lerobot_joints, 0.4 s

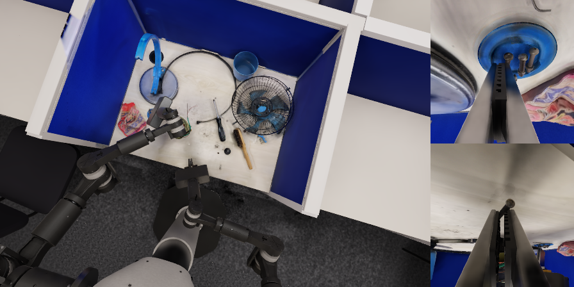R joints 123 -96 5 83 -2 -70 62, 424 55 35, 56 32 -77, -48 88 1, 4. L joints 34 97 -20 -41 -26 97 54, 606 300 30, 9 50 -86, -98 18 0, 0. Camera 435 -57 1228, 9 2 -100, 28 -96 0
{"right_j1.pos": 122.7, "right_j2.pos": -95.6, "right_j3.pos": 4.9, "right_j4.pos": 83.3, "right_j5.pos": -2.3, "right_j6.pos": -70.5, "right_j7.pos": 62.4, "right_grip.pos": 5, "left_j1.pos": 33.9, "left_j2.pos": 97.1, "left_j3.pos": -19.6, "left_j4.pos": -40.6, "left_j5.pos": -26.4, "left_j6.pos": 96.6, "left_j7.pos": 53.5, "left_grip.pos": 0}

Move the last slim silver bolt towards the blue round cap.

{"right_j1.pos": 122.7, "right_j2.pos": -95.9, "right_j3.pos": 4.3, "right_j4.pos": 81.9, "right_j5.pos": -1.9, "right_j6.pos": -70.0, "right_j7.pos": 62.2, "right_grip.pos": 0, "left_j1.pos": 33.6, "left_j2.pos": 96.1, "left_j3.pos": -20.1, "left_j4.pos": -42.2, "left_j5.pos": -26.4, "left_j6.pos": 97.6, "left_j7.pos": 53.9, "left_grip.pos": 50}
